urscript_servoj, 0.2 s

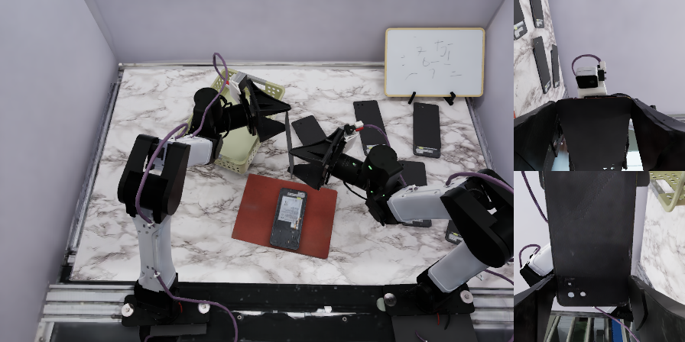R joints 30 92 28 66 -29 91, 284 -9 199, 52 86 2, 0 2 -100, 76. L joints -18 118 65 54 57 -90, 407 14 200, 28 -96 0, -1 0 100, 75. Camera -155 76 940, 49 0 -87, -3 -100 -2
servoj([0.5305, 1.6034, 0.4850, 1.1475, -0.5025, 1.5809]) # right
rq_move(46) # right
servoj([-0.3080, 2.0517, 1.1268, 0.9437, 0.9877, -1.5757]) # left
rq_move(47) # left

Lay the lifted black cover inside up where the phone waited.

rq_move(86) # right
rq_move(0) # left
